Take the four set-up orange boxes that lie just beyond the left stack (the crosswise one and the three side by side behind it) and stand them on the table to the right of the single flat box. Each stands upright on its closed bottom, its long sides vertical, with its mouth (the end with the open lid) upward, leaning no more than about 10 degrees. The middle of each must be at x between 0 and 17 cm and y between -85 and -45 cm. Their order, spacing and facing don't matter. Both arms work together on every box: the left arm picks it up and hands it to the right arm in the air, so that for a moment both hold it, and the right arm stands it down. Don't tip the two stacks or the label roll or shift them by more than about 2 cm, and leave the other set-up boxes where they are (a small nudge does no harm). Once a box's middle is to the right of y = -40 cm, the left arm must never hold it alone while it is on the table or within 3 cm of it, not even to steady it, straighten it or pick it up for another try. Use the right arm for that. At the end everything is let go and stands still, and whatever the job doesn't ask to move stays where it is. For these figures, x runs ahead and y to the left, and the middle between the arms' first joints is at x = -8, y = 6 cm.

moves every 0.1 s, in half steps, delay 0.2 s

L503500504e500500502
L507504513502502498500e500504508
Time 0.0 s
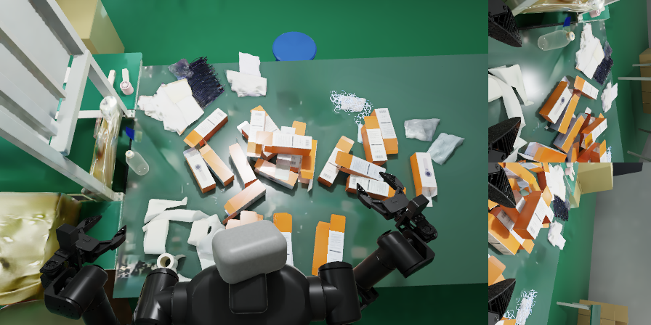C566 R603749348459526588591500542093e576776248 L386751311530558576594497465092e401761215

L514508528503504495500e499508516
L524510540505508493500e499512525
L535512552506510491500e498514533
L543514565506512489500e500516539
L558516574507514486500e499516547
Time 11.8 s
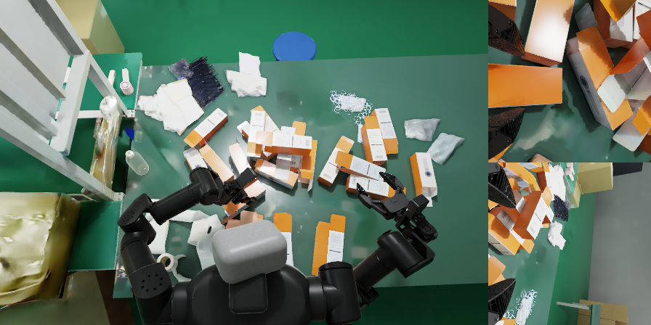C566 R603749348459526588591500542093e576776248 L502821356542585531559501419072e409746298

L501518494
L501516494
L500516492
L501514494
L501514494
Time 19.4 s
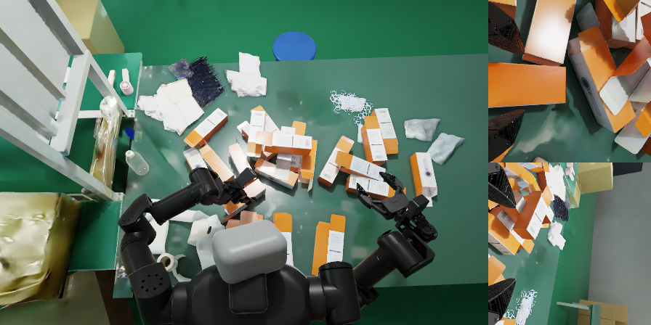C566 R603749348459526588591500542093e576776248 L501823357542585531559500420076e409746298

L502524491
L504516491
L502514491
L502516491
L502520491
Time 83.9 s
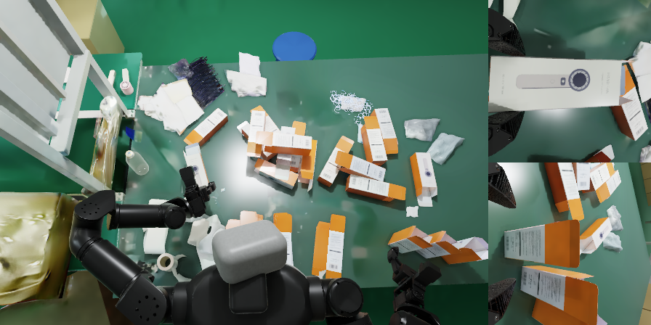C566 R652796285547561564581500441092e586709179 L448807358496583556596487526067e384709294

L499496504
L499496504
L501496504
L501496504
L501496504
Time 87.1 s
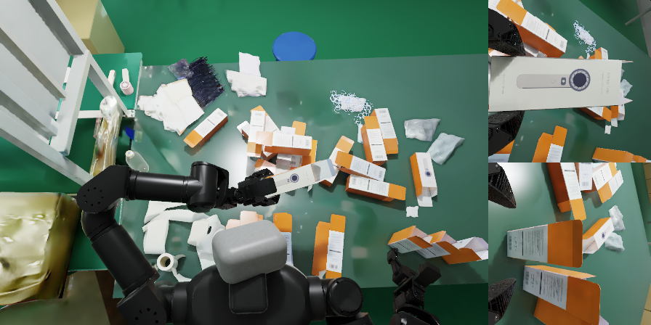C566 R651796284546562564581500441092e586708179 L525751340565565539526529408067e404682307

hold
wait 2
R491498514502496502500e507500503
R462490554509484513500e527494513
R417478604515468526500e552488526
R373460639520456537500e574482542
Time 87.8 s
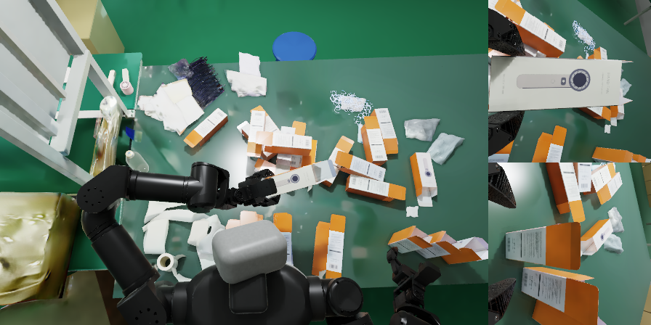C566 R648795289541562568583506445092e590707182 L525752339565565539526529408067e405682307

R326442653523446546500e587480558
R289420648527438554500e592478573
R264400624527434562500e590480586
R256382593523436565500e584484595
R267374559519440564500e572490598
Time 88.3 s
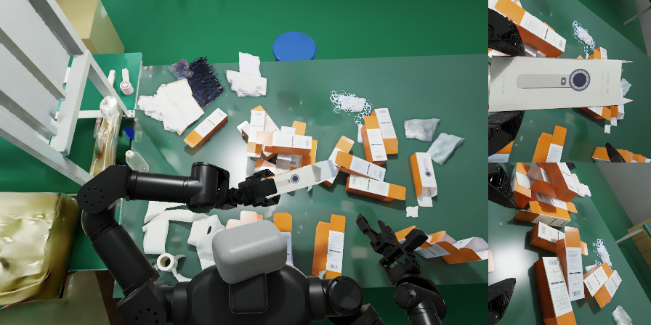C566 R600777326474546585584554496092e609703197 L525752339565565539526529408067e405682307

R293372527516444562500e559494594
R336384506513454555500e545498585
R383412495508466541500e531500565
R433446493503480524500e516500540
R477480496502492508500e505500513
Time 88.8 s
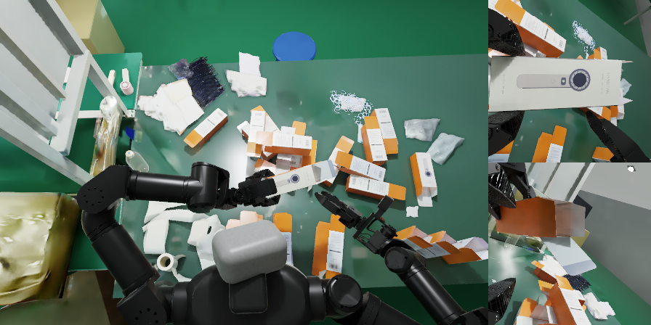C566 R554748334427510567542585533092e623701216 L525752339565565539526529408067e405682307

R496496499
hold
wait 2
R491500508
R480500514
R477498517
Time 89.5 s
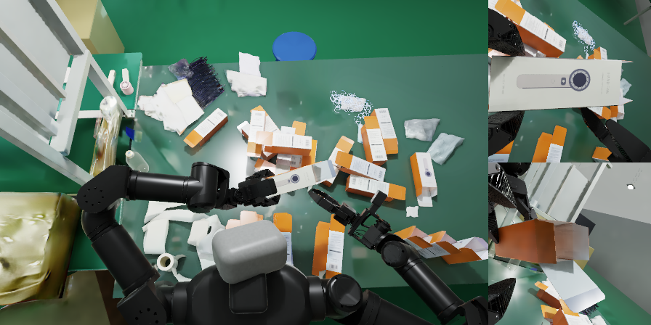C566 R548743334422504563534587537092e626701221 L525752339565565539526529408067e405682307

R476496515
R477498517
R477498517
R477500517
R477500517
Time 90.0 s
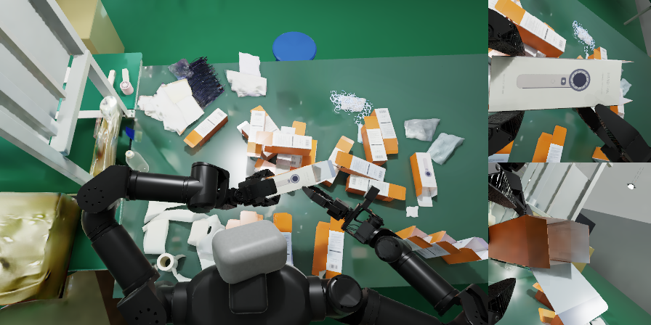C566 R542743338422504563534587537092e627703227 L525752339565565539526529408067e405682307

R485500509
R487500507
R486500511
R484498511
R491498506500500500460
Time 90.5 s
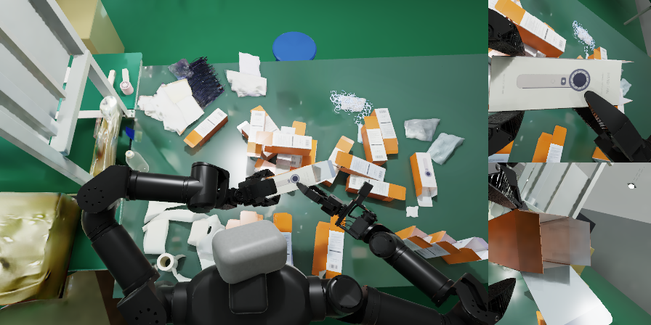C566 R538743341422504563534587537092e629704233 L525752339565565539526529408067e405682307

R498500502500500498460
R500500500500500500460
R500498500500500500460
R502500502500500500460
R500498502500500500460
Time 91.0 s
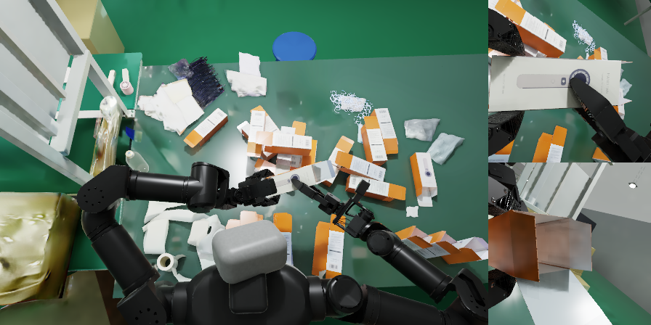C566 R536743342422504562534587537059e629705235 L525752340565565539526529408067e405682307

R500498502500500500460
R500500500
R500500500
L500498498500500500526
L500498498500500500526
L500500498500500500523
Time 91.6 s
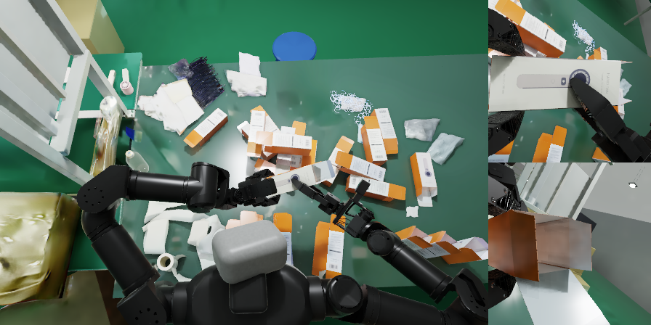C566 R537743342422504562534587536059e629705235 L525752340565565539526529408068e405682307

L498500502500498500511
hold
hold
hold
hold
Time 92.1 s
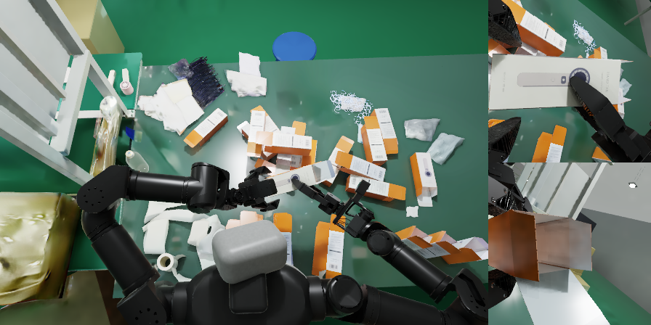C566 R537743342422504562534587537059e629705234 L525752339565565539527528408092e404682306

R509492502 L492492500
R517482505 L483486497
R524476507 L479480496
R522476508 L479480496
R522478506 L479480496
R519482504 L481484496
R511490504 L489490498
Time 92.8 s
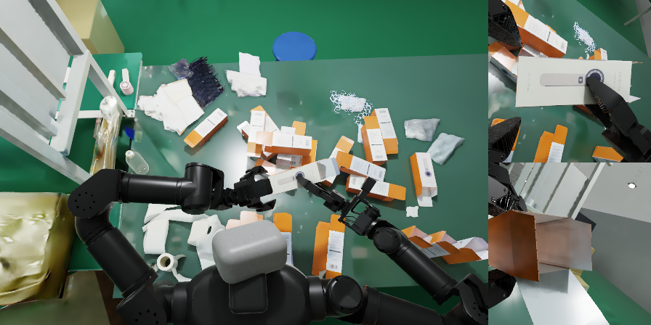C566 R540739344422504562534587536059e629704232 L521748338565566539527528408092e401680304

R504496501 L498496500
hold
hold
R508508500499502496490e498500492
R526534499497508486490e494500479
R553568498495516474490e490502461
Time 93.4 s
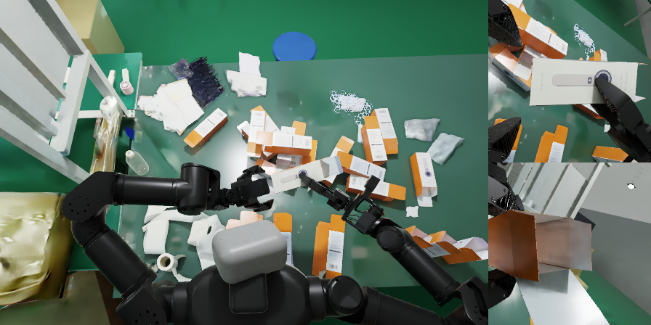C566 R542738344422504563534587537059e628704230 L520747338565565539527528408092e399680302

R580596492491524465490e483504446
R607616487489530455490e477506433
R630626476486536450490e468510423
R648628463486540448490e459514418
R656622445483542446490e451518416
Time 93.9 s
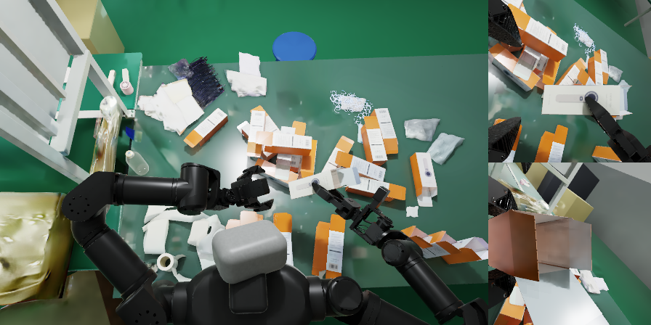C566 R567764342447536577571568518059e623705216 L520747338565565539527528408092e399680302

R662612431483544446490e445520417
R655594418484544450490e440522422
R643578410485544454490e437524429
R622560408486540458490e437524439
R597546413487534466490e441522451
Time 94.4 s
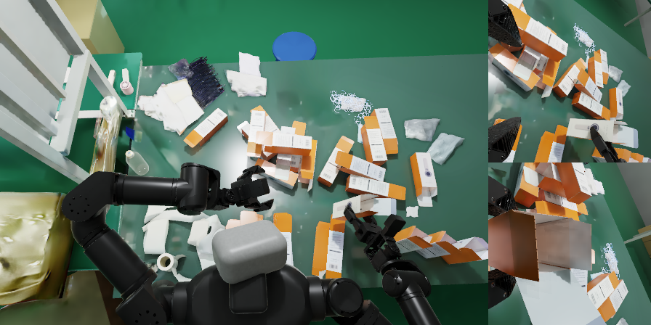C566 R606790326499560580594529480059e611709198 L520747338565565539527528408092e399680302

R573532424491528473490e449518461
R549520441494522479490e460514473
R526510466496514489490e476510484
R506504489e491504494
hold
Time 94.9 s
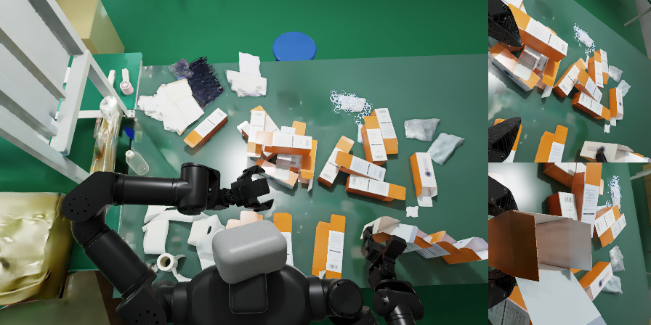C566 R629799306537562569589499454059e598714187 L520747338565565539527528408092e399680302

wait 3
R502512500
R506524501
R507524503
R505524505
R507526505
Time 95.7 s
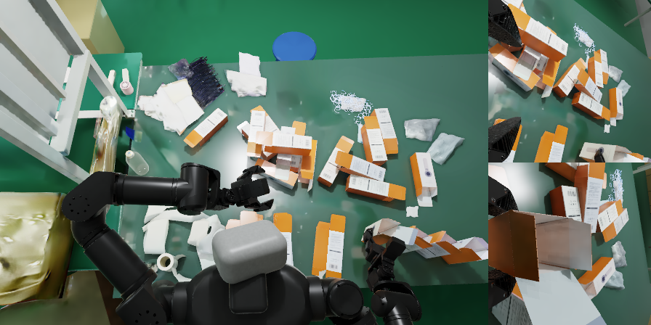C566 R630802306538562569588498453059e598716187 L520747338565565539527528408092e399680302

R507526503
R507524503
R507526503
R507524503
R503522504
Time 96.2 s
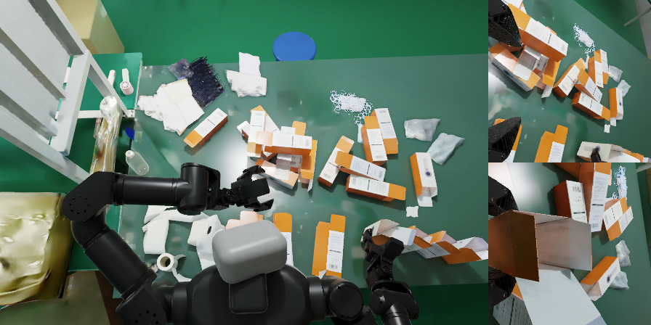C566 R632809307538562569588499453059e599721189 L520747338565565539527528408092e399680302

R501522504
R498514502500498500534
R498504500500498500534
R500498502500500500529
R500500500500500500513
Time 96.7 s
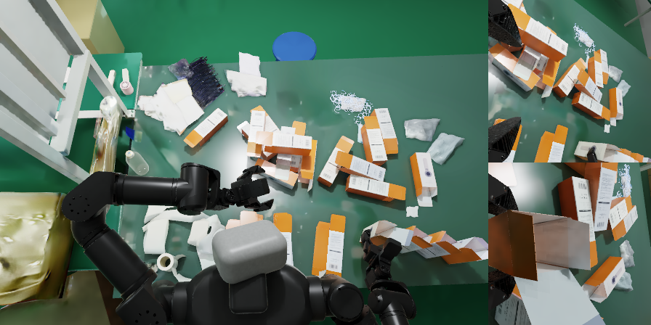C566 R632813307537562569589499453079e599724190 L520747338565565539527528408092e399680302

hold
hold
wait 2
R496492491
R493486483
R495488487
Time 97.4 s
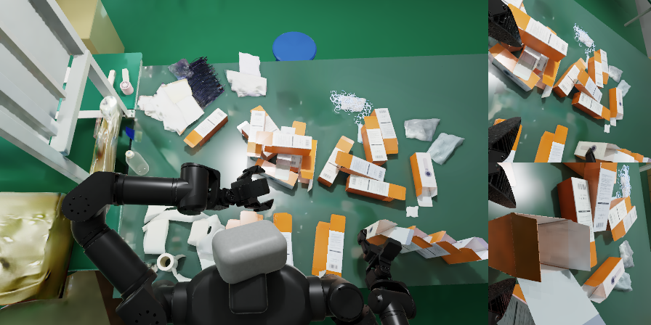C566 R632813307537562569589499454092e599723190 L520747338565565539527528408092e399680302

R495486487
R493482483
R490480480
R493488487
R495488487
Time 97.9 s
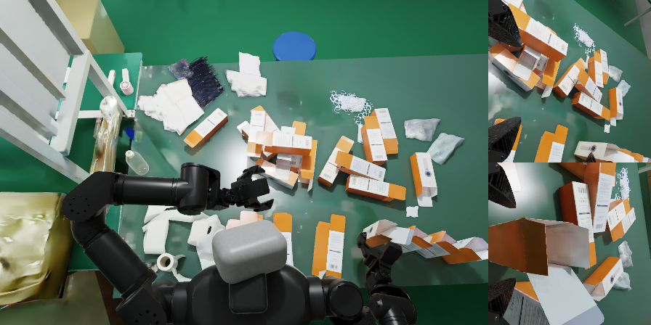C566 R630809303537562569589499454092e597719187 L520747338565565539527528408092e399680302

R493482483
R491480477
R493484483
R495484483
R492480481
